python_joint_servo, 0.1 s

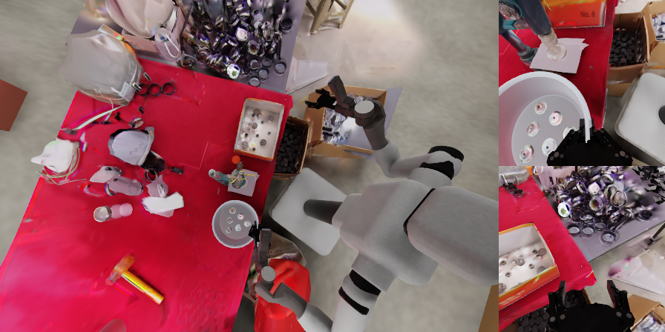R joints -8 12 16 -127 10 66 5, 455 -349 195, 80 -8 -59, -11 -99 -1, 70. L joints 43 40 -21 -115 -4 9 -50, 307 288 71, 50 -54 -67, -81 -56 -15, 6. Camera 425 195 1119, 8 -11 -99, -80 -60 0
right.servo_j([-0.139, 0.218, 0.278, -2.208, 0.169, 1.144, 0.083])
right.gripper.move(0.070)
left.servo_j([0.749, 0.700, -0.370, -2.000, -0.077, 0.150, -0.877])
left.gripper.move(0.006)

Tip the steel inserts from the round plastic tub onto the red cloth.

left.servo_j([0.747, 0.700, -0.370, -2.000, -0.077, 0.150, -0.879])
left.gripper.move(0.000)
